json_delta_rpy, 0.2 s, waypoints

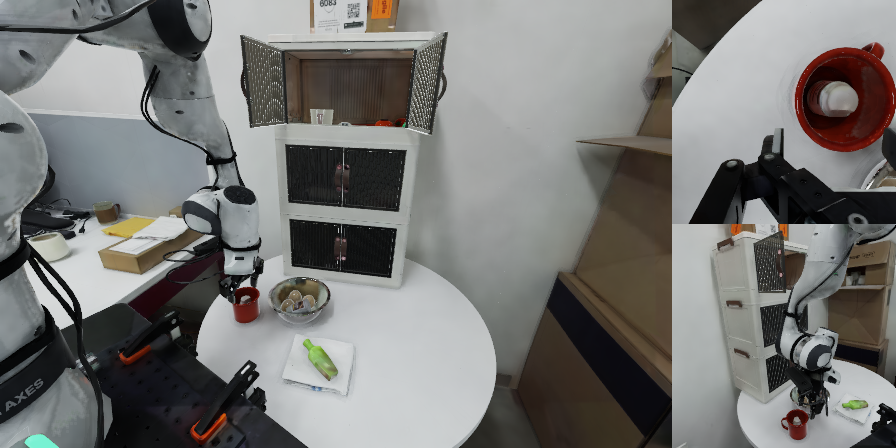R 446 188 117, 9 23 -97, 100 -5 8, 74. Camera 15 -368 625, 80 46 -39, 50 -86 2

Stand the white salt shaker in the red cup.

{"arm": {"position": {"x": -4.3, "y": -4.8, "z": 1.9}, "rotation": {"roll": 9.2, "pitch": -2.1, "yaw": -6.7}, "grip": 0.92}}
